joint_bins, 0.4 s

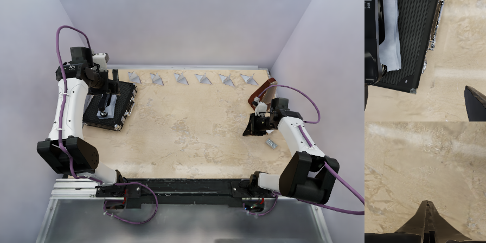R joints -13 76 50 -47 -28 -10, 245 -285 93, 34 39 -85, 10 -92 -38, 0. L joints 8 91 97 -61 4 5, 374 347 243, 56 1 -83, 2 -100 0, 86. Camera -106 21 856, 48 0 -88, 0 -100 0

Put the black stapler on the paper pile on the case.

128 128 128 128 128 128 0 128 128 128 128 128 128 255
